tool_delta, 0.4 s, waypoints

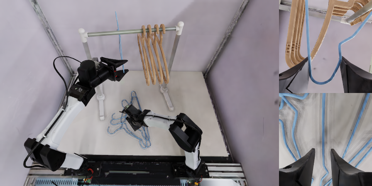R -13 933 378, -27 91 32, 75 0 66, 28. L -64 509 511, 62 12 77, -5 -98 19, 49. Camera 958, 1 82 57, 100 -1 0

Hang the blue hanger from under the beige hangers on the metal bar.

R506501507500502500501 L480477498496498503458
